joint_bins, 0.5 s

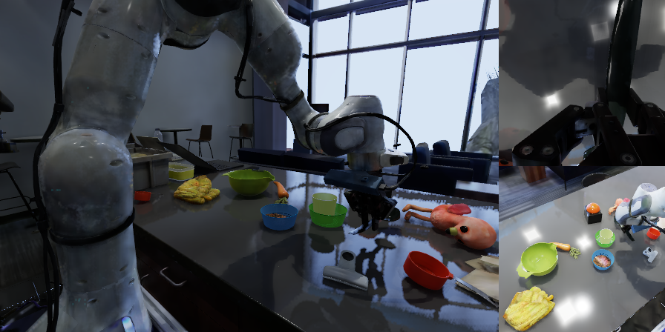R joints -12 20 -14 -121 13 152 -22, 564 -280 47, 18 -8 -98, 25 97 -3, 21. Camera -110 -447 345, 73 65 -21, 67 -75 -2

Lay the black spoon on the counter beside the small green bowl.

126 132 131 128 130 131 126 137
